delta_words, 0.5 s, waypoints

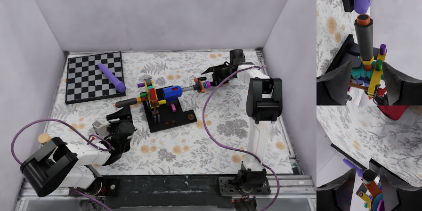R 220 895 697, -49 75 43, 20 58 -79, 42. L -153 847 480, -20 27 94, -4 -96 26, 55. Camera 963, -2 86 51, 100 2 0

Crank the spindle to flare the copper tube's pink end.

R down 1 tipaway 0 close 1 L right 3 up 6 away 2 tipaway 2 tipright 1 close 1
